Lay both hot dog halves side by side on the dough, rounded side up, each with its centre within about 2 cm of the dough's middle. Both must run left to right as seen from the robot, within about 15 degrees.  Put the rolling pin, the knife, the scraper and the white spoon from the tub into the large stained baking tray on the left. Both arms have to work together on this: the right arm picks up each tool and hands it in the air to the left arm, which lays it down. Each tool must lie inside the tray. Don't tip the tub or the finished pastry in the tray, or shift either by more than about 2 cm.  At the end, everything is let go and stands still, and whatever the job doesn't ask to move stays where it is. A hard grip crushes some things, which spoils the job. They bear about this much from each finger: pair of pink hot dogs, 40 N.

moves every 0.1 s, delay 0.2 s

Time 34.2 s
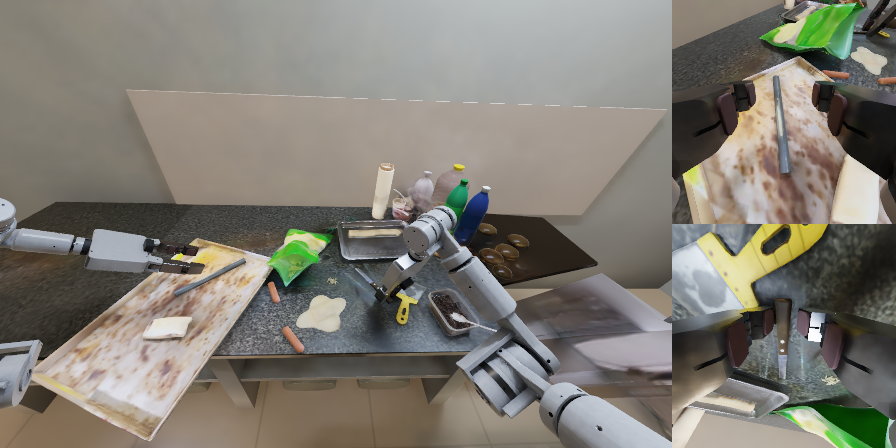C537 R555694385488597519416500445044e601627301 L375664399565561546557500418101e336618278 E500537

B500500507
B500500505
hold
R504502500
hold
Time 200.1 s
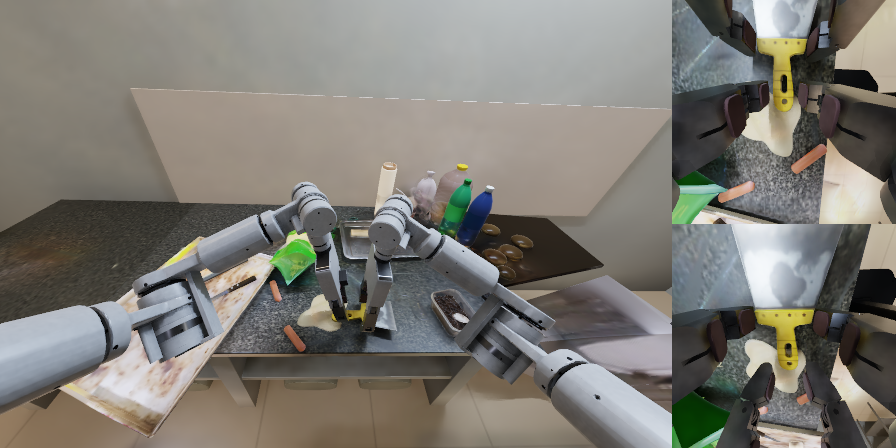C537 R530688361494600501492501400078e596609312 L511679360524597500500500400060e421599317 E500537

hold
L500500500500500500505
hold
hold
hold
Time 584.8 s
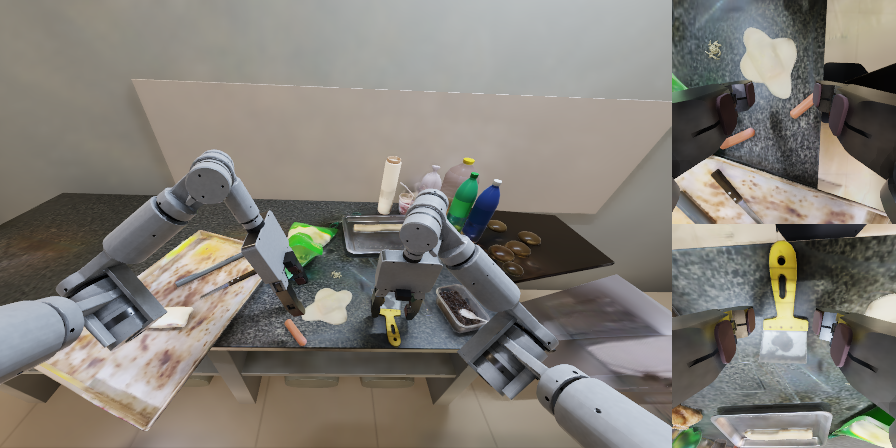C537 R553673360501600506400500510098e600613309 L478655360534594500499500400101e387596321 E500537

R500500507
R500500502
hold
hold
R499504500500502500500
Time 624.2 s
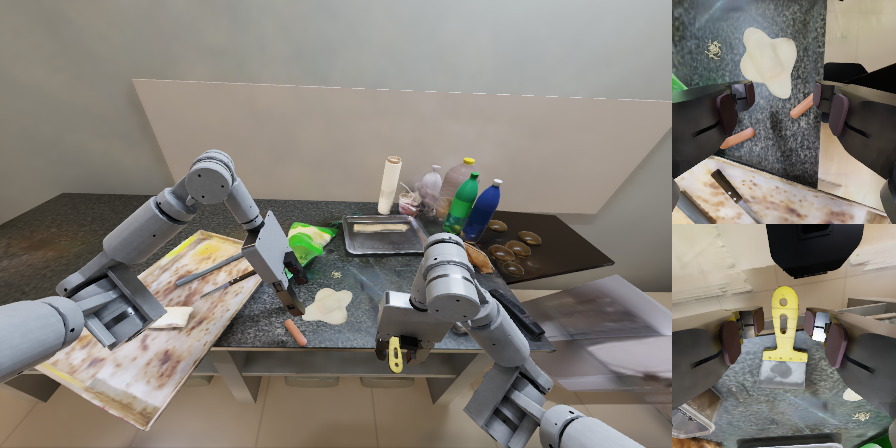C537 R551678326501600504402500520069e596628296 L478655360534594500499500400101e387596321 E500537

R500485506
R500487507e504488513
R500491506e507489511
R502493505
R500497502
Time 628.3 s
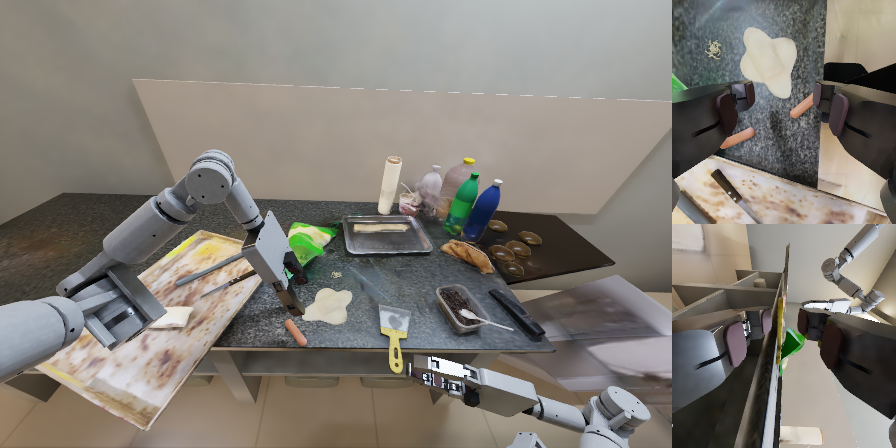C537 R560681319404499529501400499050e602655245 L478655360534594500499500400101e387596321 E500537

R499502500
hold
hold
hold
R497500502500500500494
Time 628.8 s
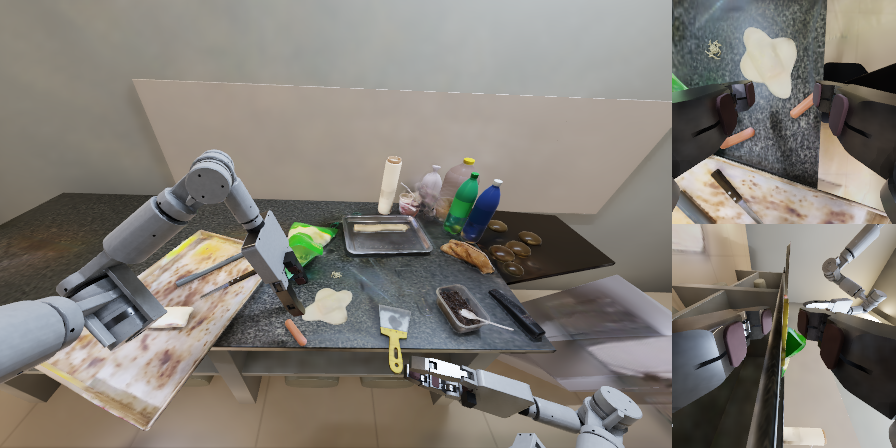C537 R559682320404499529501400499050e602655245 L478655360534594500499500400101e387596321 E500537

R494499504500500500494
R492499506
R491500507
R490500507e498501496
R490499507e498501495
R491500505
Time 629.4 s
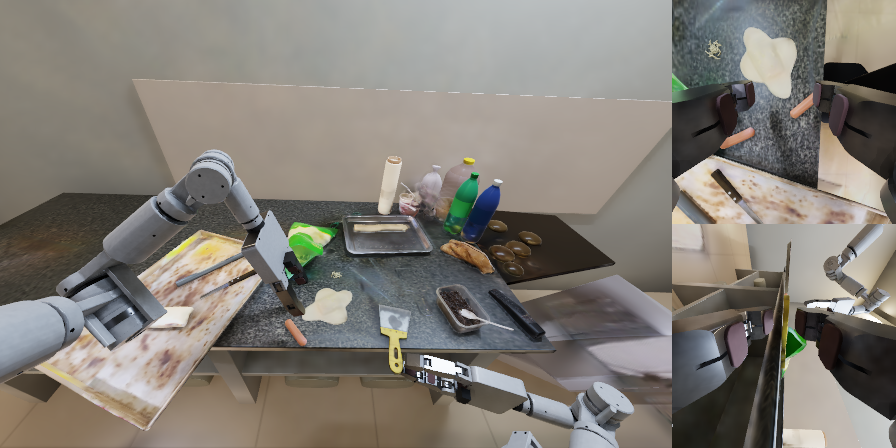C537 R556682323404499529501400499044e600655245 L478655360534594500499500400101e387596321 E500537

R492500505
R496500503
hold
hold
hold
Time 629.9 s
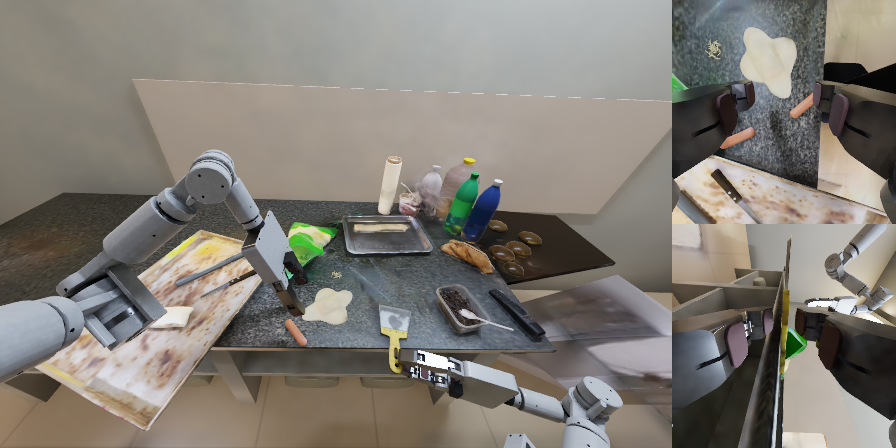C537 R553682325404499529501400499044e599655245 L478655360534594500499500400101e387596321 E500537

R497500501
R493499503
R491499503
R491499503
R492499503
R492499503
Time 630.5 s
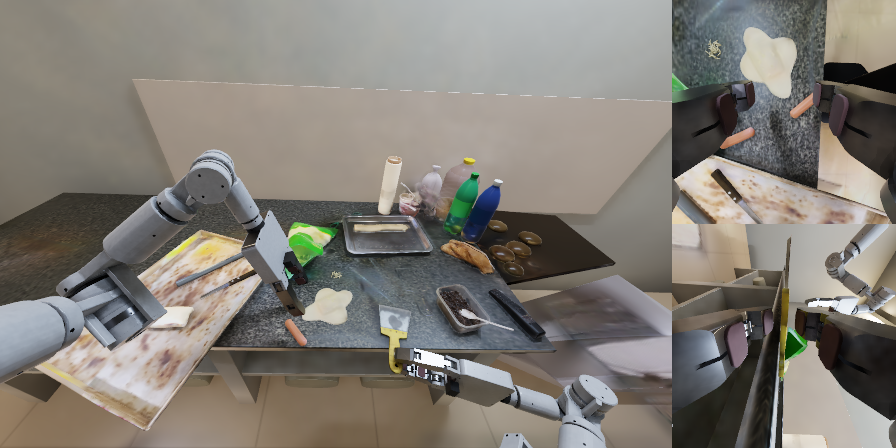C537 R550681326404499529501400499044e597655245 L478655360534594500499500400101e387596321 E500537

R495500501
Re501501496
hold
hold
hold
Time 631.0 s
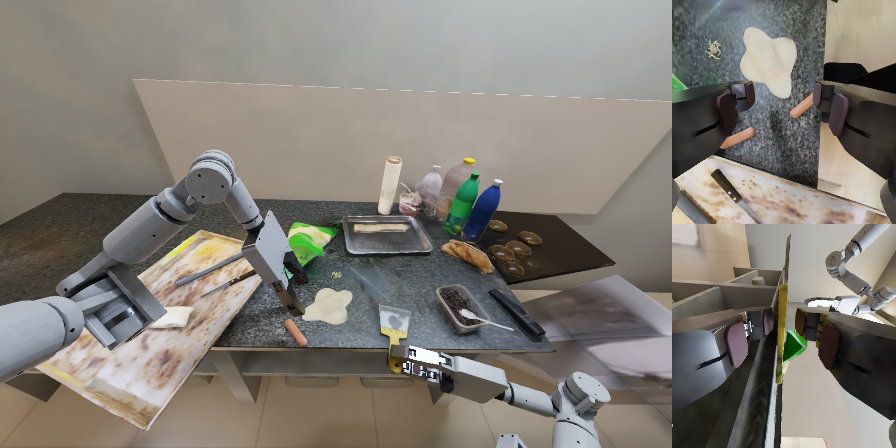C537 R547681327404499529501400499044e596655245 L478655360534594500499500400101e387596321 E500537

hold
R500500500500500500465
R500500500500500500465
hold
R500500500500500500505
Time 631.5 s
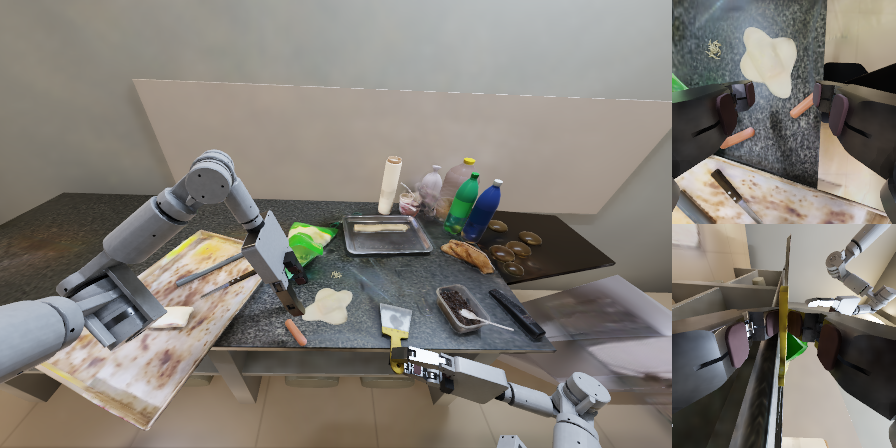C537 R547681327404499529501400499004e596655245 L478655360534594500499500400101e387596321 E500537

hold
hold
hold
hold
hold
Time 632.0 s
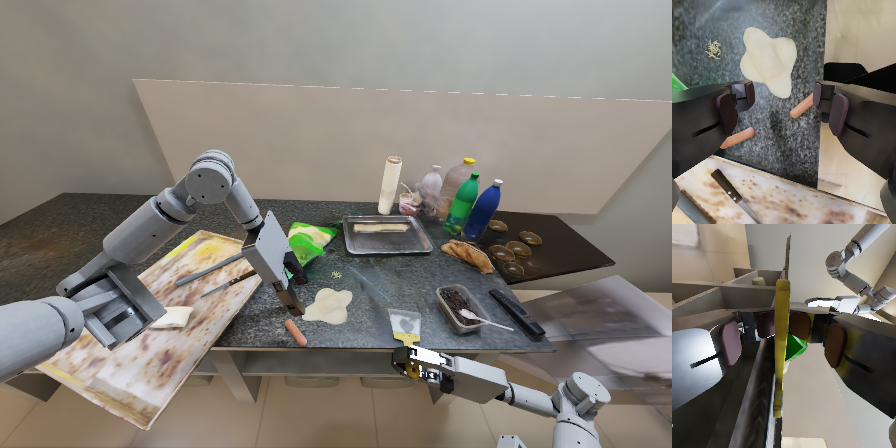C537 R547681327404499529501400499007e596655245 L478655360534594500499500400101e387596321 E500537

hold
hold
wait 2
R500500500500500500536
R500500500500500500536
R500500500500500500513
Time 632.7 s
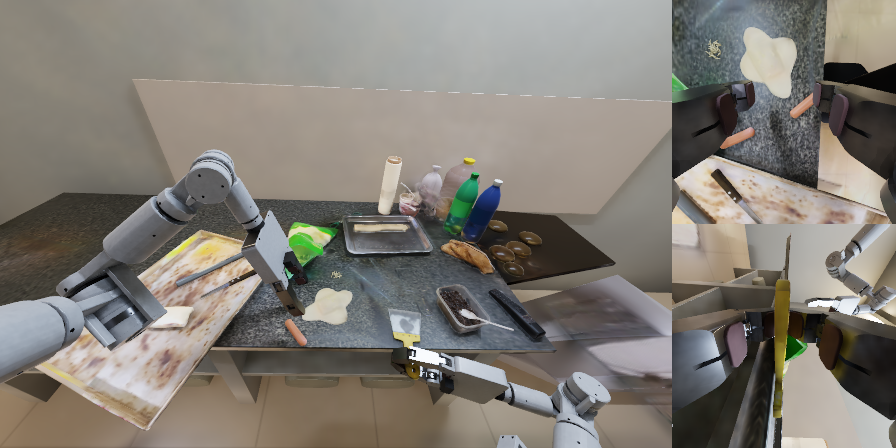C537 R547681327404499529501400499029e596655245 L478655360534594500499500400101e387596321 E500537

hold
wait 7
R504500500
R508500500500498500500
R511501500
R512501500500498500500
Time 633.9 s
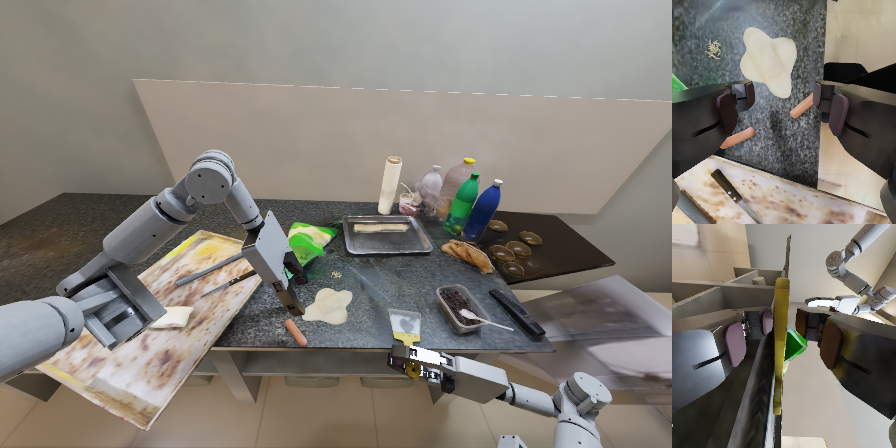C537 R549681327404499528501400499042e598655245 L478655360534594500499500400101e387596321 E500537

R512500500500497500500
R513500501
R513500501501498499500
R512501500500497499500
R513500500
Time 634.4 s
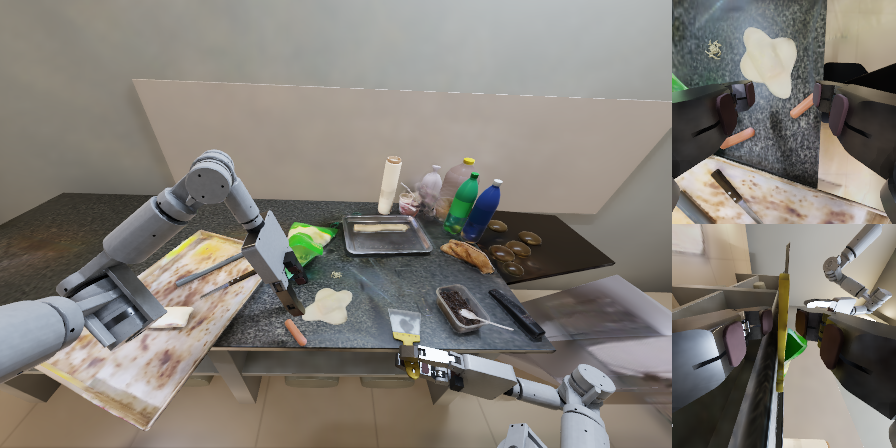C537 R555681327403499524501400500042e605654250 L478655360534594500499500400101e387596321 E500537

R513500500500498500500
R511500500500497500500
R510500500
R506500500
R502501500
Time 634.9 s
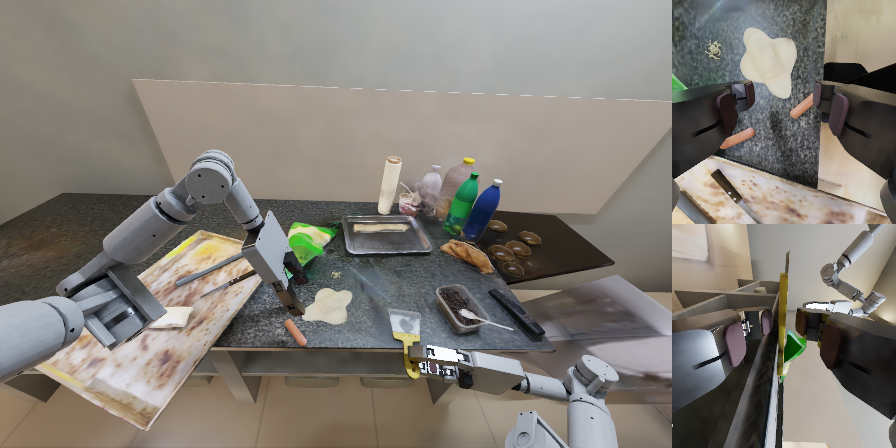C537 R561681327402499519501400500042e612653254 L478655360534594500499500400101e387596321 E500537

hold
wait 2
R501501500501499500479
R502501500501499500479
hold
hold
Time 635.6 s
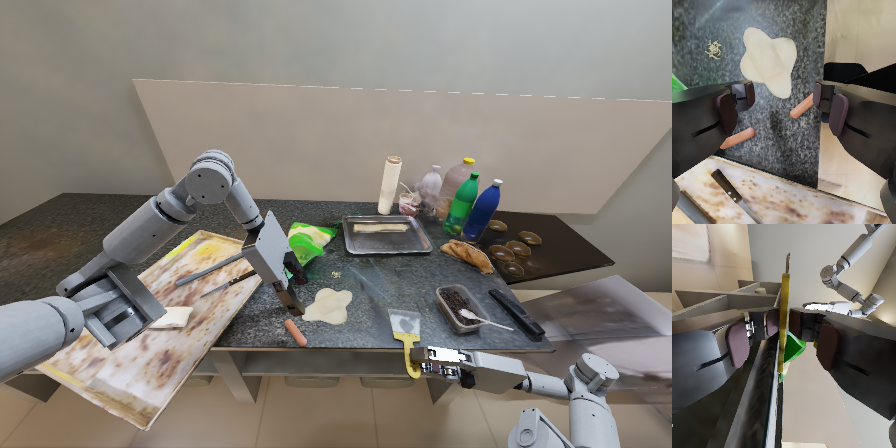C537 R562681327402499519501400499019e614652255 L478655360534594500499500400101e387596321 E500537

hold
hold
hold
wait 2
R500501500500500500494
R500500500500500500494
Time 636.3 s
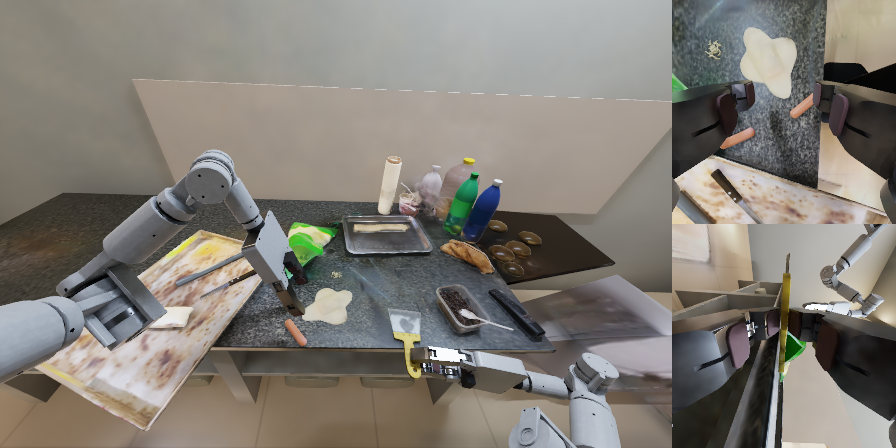C537 R562681326402499519501400499021e614652255 L478655360534594500499500400101e387596321 E500537

hold
hold
hold
hold
hold
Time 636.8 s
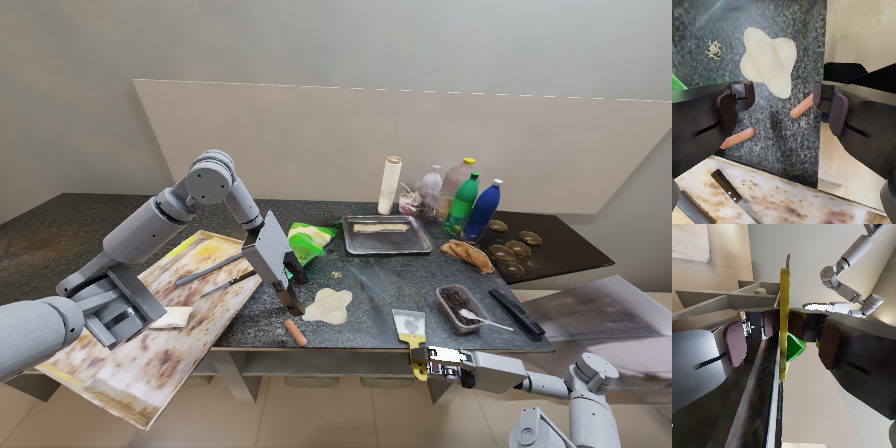C537 R562681326402499519501400499014e614652255 L478655360534594500499500400101e387596321 E500537

hold
hold
hold
hold
hold
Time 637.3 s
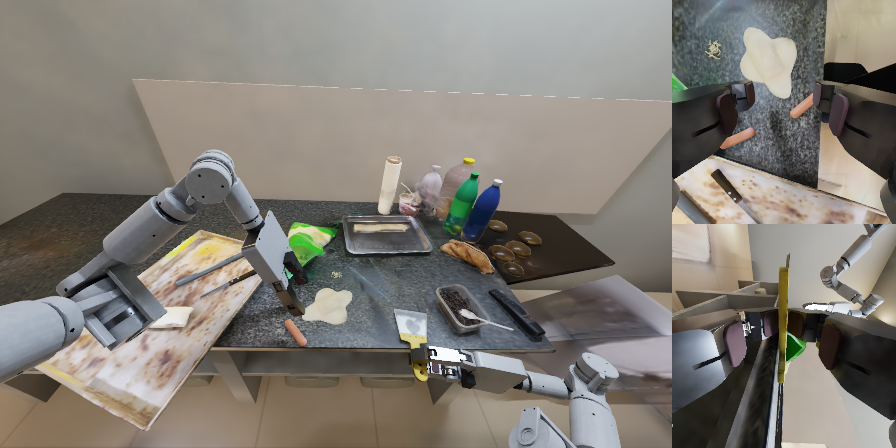C537 R562681326402499519501400499014e614652255 L478655360534594500499500400101e387596321 E500537

hold
hold
hold
hold
hold
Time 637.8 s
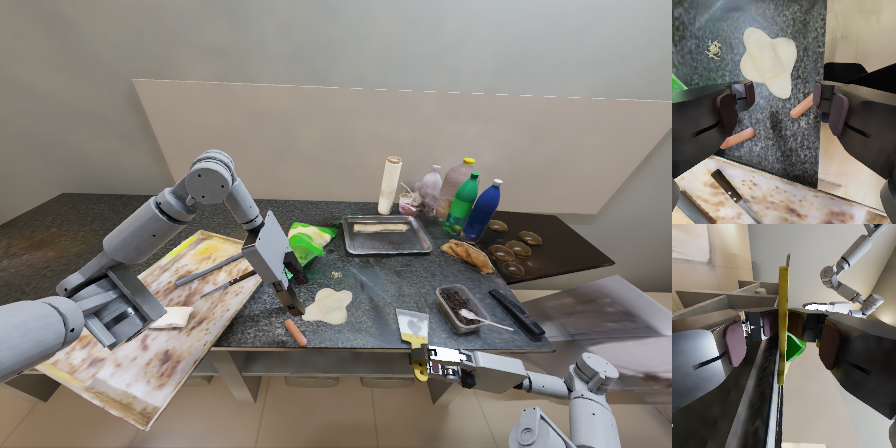C537 R562681326402499519501400499015e614652255 L478655360534594500499500400101e387596321 E500537

hold
R500501500500500500496
R500501500500500500494
hold
R500500500500500500505
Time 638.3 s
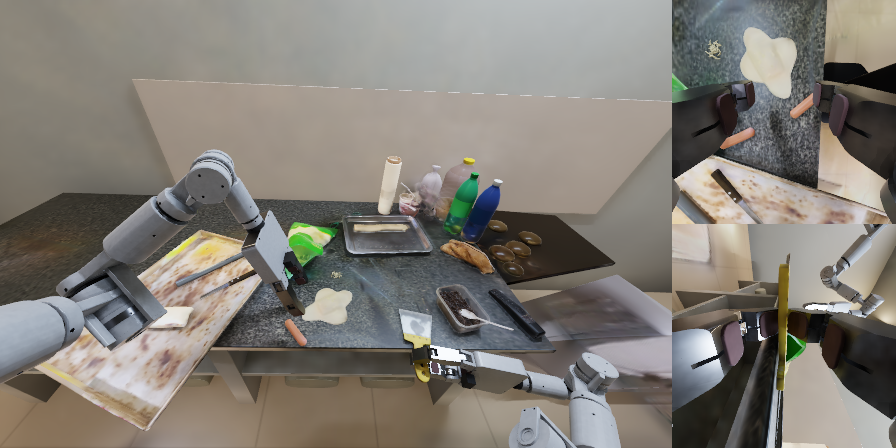C537 R562681326402499519501400499004e614652255 L478655360534594500499500400101e387596321 E500537

hold
hold
hold
hold
hold
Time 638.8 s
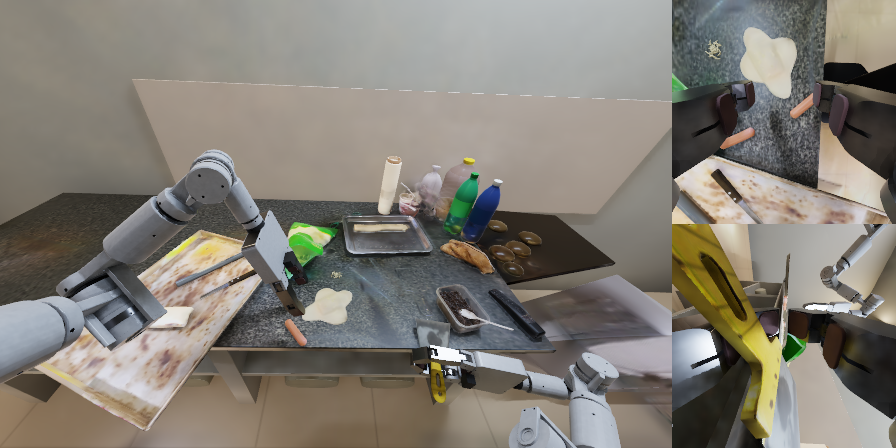C537 R562681326402499519500400499009e614652255 L478655360534594500499500400101e387596321 E500537

R500500500500500500505
hold
hold
R500500500500500500505
hold
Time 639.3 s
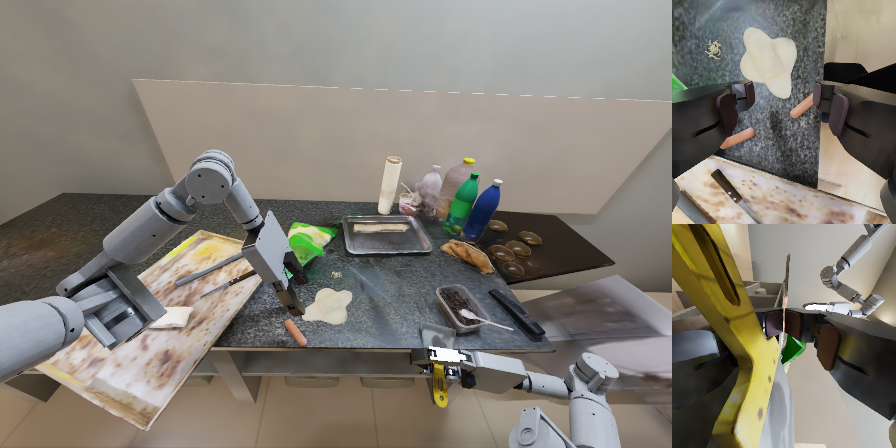C537 R562681326402499519500400499010e614652255 L478655360534594500499500400101e387596321 E500537

hold
hold
hold
R500500500500500500505
hold
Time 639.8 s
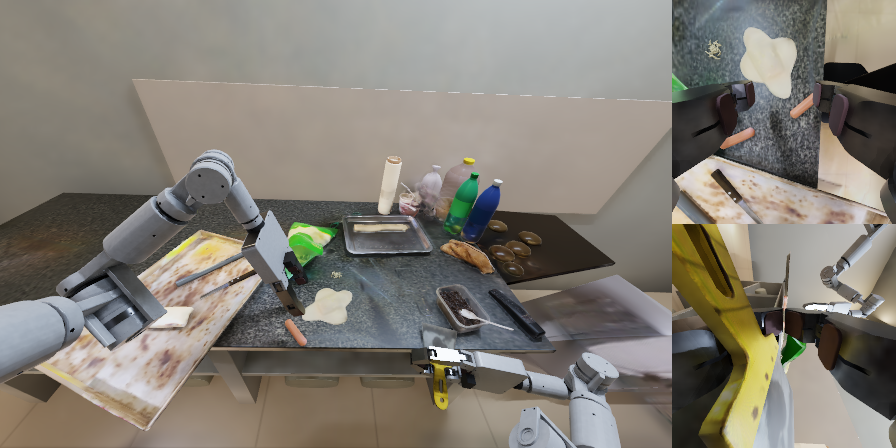C537 R562681326402499519500400499011e614652255 L478655360534594500499500400101e387596321 E500537

hold
hold
R500500500500500500505
hold
hold
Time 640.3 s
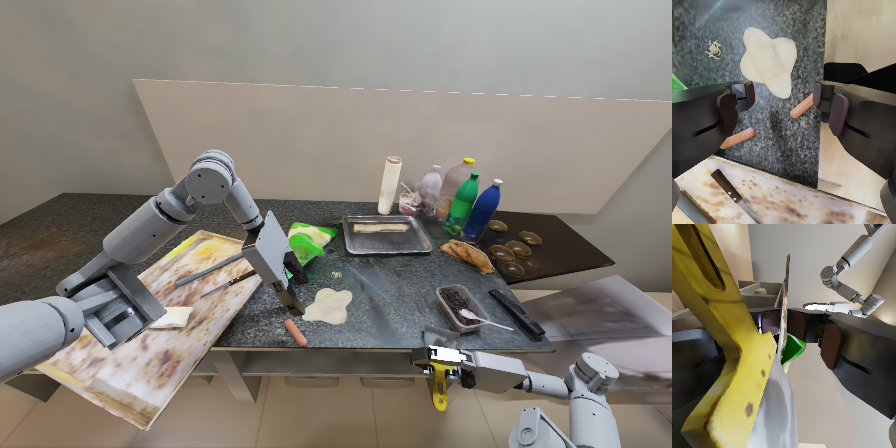C537 R562681326402499519500400499010e614652255 L478655360534594500499500400101e387596321 E500537

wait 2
R499501500
R498501499
R496500499
R495500499
R494500499
R493500499
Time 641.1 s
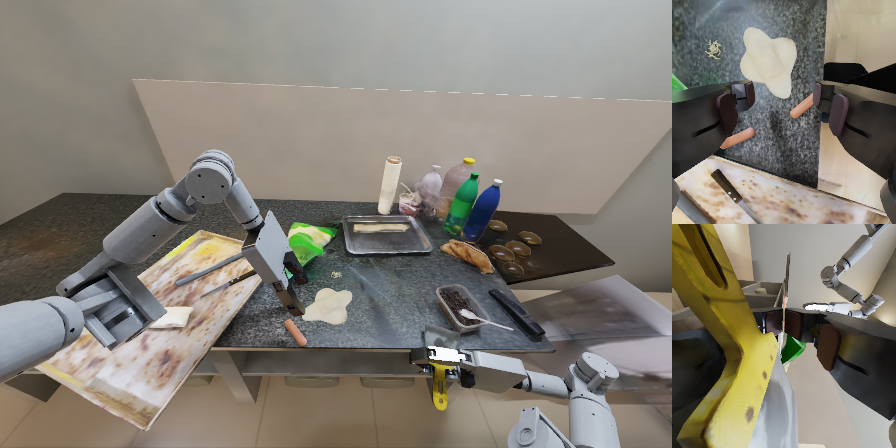C537 R561681326402500519500400498010e613652255 L478655360534594500499500400101e387596321 E500537

R492499498
R493498498
R493497499498500500500
R493497500497500501500
R493497500
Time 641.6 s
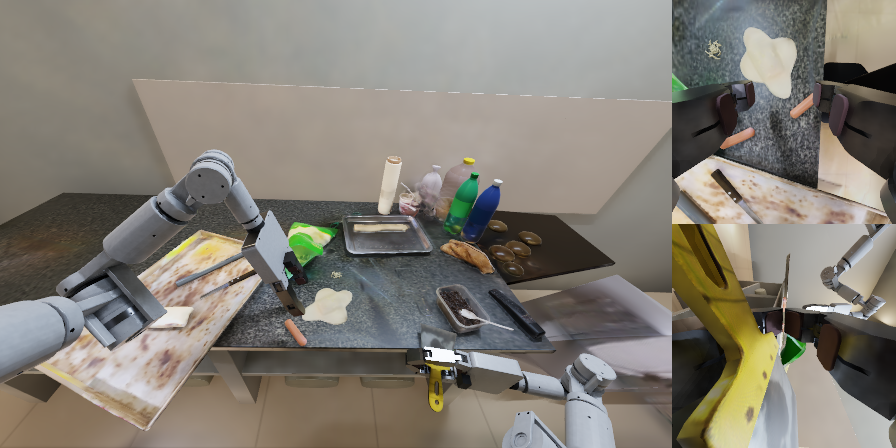C537 R557680326402500519500400500010e609653253 L478655360534594500499500400101e387596321 E500537

R493496500498500500500
R494495500497500500500
R495495500
R497495500498500501500
R497494500497500501500
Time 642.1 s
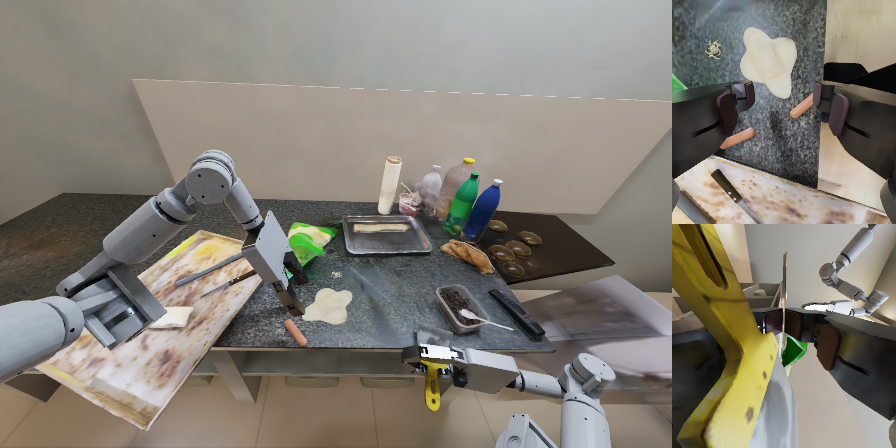C537 R554678326402500519501400504010e606653253 L478655360534594500499500400101e387596321 E500537

R499495500
R500496500
hold
R499499500
hold
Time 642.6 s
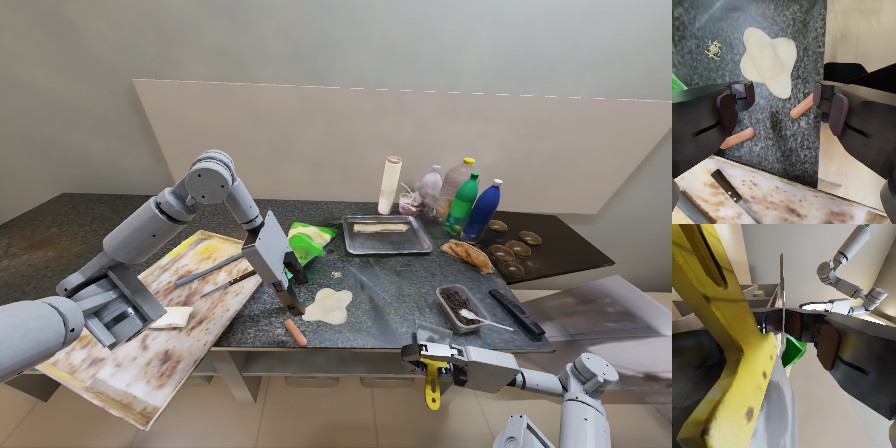C537 R554675326402499519502400506010e605654252 L478655360534594500499500400101e387596321 E500537

hold
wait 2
R495500500
R491500500
R487499500
R484499500
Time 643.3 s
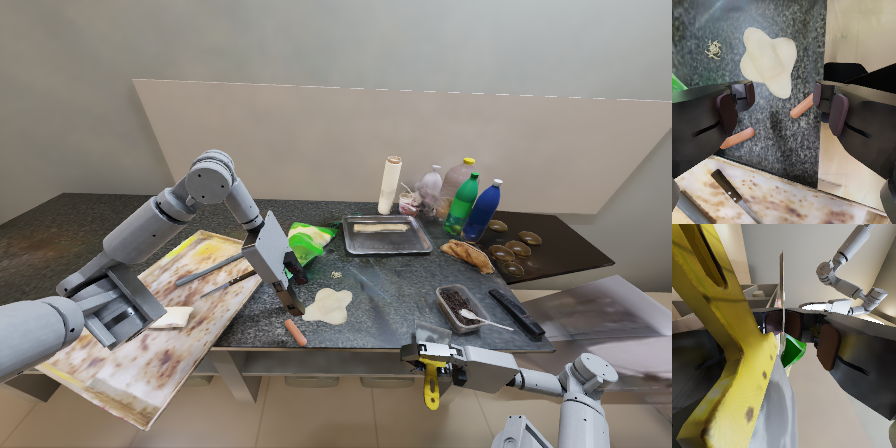C537 R552675326402499518502400506010e603654252 L478655360534594500499500400101e387596321 E500537

R483497500
R484496500
R485492500498500500500
R485488501496500501500
R487485501496500501500
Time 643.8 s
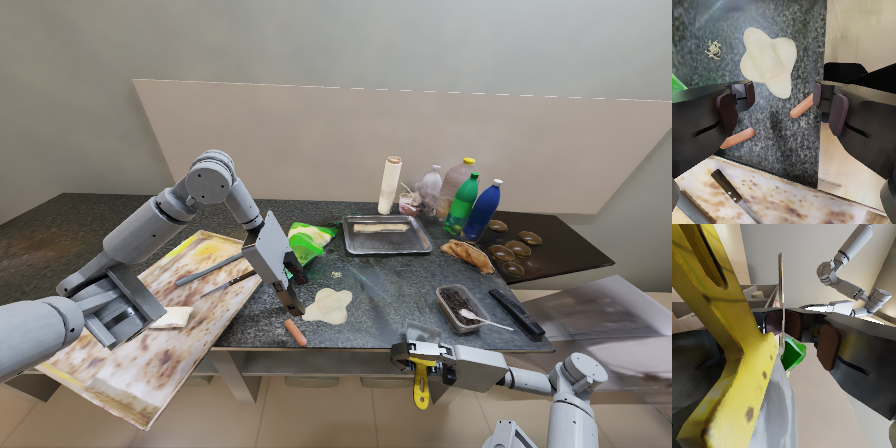C537 R544673326402500519502400508010e596654250 L478655360534594500499500400101e387596321 E500537

R488483501496500500500e494501491
R489482502496500500500e496501489
R489483500496500501500
R489484504496500501500
R488486508496500500500
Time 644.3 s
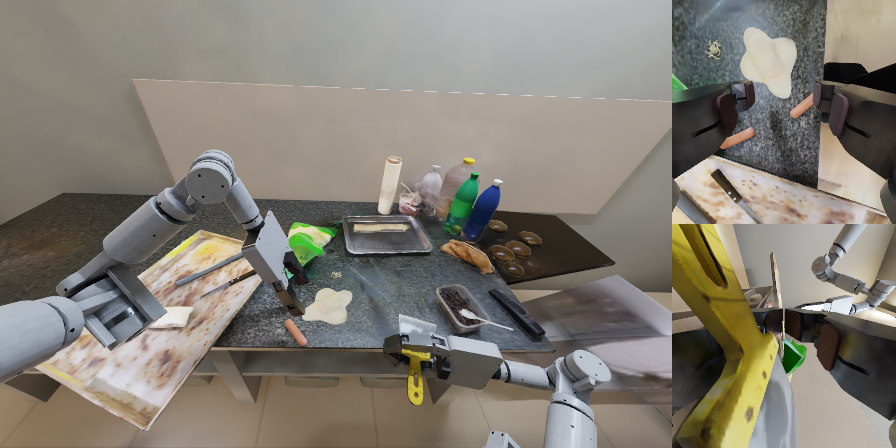C537 R538664326402500519503401517010e592654247 L478655360534594500499500400101e387596321 E500537

R488489512497501500500e500500498
R489493515e503501496
R490499515499501500500
R491501518
R491501519499501499500
